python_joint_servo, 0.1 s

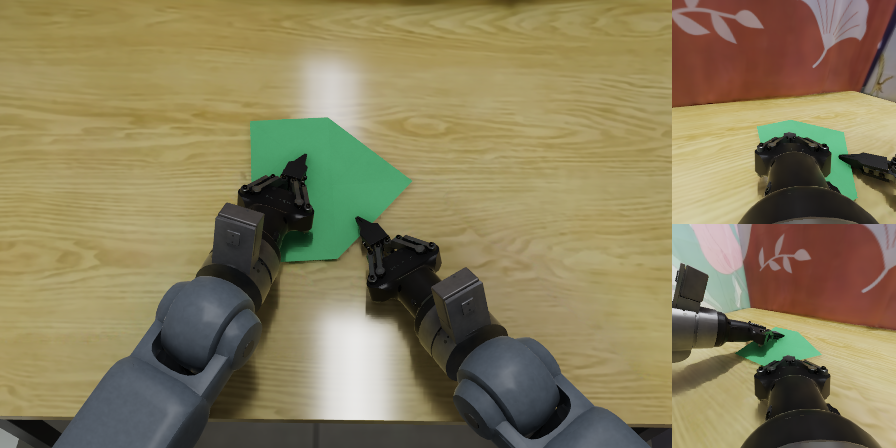R joints -50 59 -12 97 31 -16 9, 548 -22 10, 78 48 -40, 52 -85 1, 0. L joints 47 -73 2 -87 -25 21 -12, 636 48 7, 87 -28 -40, -31 -95 0, 0. Camera 113 1 927, 43 1 -90, 1 -100 0
right.servo_j([-0.878, 1.035, -0.206, 1.698, 0.546, -0.279, 0.158])
right.gripper.move(0.000)
left.servo_j([0.826, -1.278, 0.032, -1.517, -0.442, 0.371, -0.217])
left.gripper.move(0.000)

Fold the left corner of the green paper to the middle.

right.servo_j([-0.881, 1.039, -0.212, 1.690, 0.542, -0.274, 0.157])
left.servo_j([0.825, -1.278, 0.033, -1.515, -0.445, 0.380, -0.214])
